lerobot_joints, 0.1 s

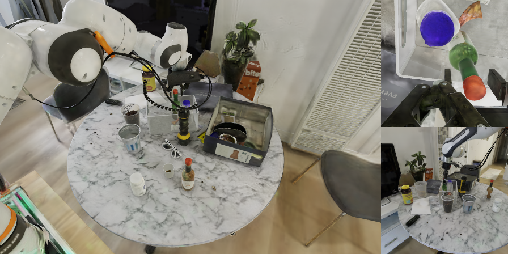R joints 3 52 2 -69 6 129 -52, 778 85 163, 8 11 -99, -79 62 0, 51. Camera 128 -468 762, 59 41 -70, 59 -81 2
{"j1.pos": 3.0, "j2.pos": 52.5, "j3.pos": 2.4, "j4.pos": -68.7, "j5.pos": 5.8, "j6.pos": 128.8, "j7.pos": -51.6, "grip.pos": 58}

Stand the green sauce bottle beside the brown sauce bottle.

{"j1.pos": 3.0, "j2.pos": 51.9, "j3.pos": 2.4, "j4.pos": -69.4, "j5.pos": 5.8, "j6.pos": 128.9, "j7.pos": -51.6, "grip.pos": 13}
